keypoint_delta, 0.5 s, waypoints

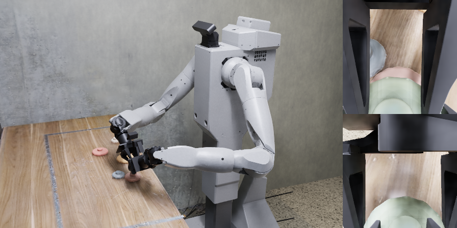R -164 800 1555, 46 58 -68, -83 0 -56, 33. L -162 818 1549, -47 57 67, 82 0 57, 65. Base. Camera 903, 0 34 94, 100 0 0

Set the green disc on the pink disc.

R485494523504500504497500499 L500500500466500476533500523 B500500500
